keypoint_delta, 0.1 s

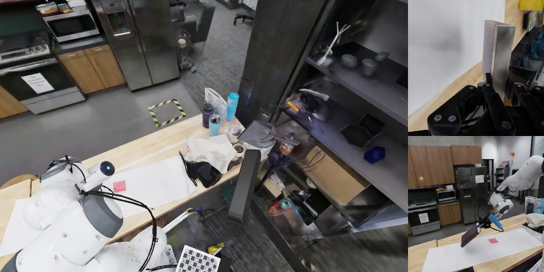R -676 897 293, -78 62 -5, -62 -78 -5, 18. Camera 1116, 0 82 57, 100 0 0

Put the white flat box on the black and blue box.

R489503463471463486497489487
